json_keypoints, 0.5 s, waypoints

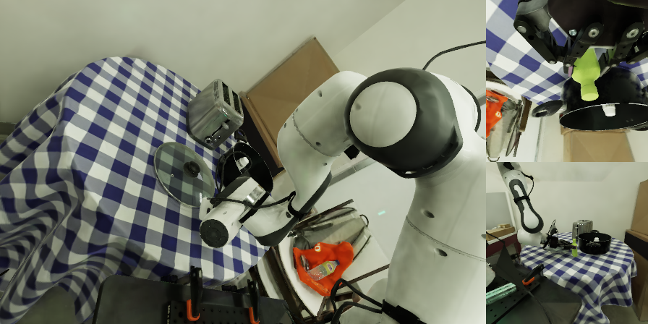R 480 -124 71, 66 -70 -27, 73 68 0, 41. Camera 1 491 553, 64 -62 -45, -14 -67 73
{"arm": {"points": [401.8, -39.7, 104.4, 458.1, -145.0, 71.5, 502.9, -103.2, 71.5]}}

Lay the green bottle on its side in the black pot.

{"arm": {"points": [423.0, -50.1, 250.3, 489.6, -137.3, 200.6, 505.2, -122.8, 200.5]}}
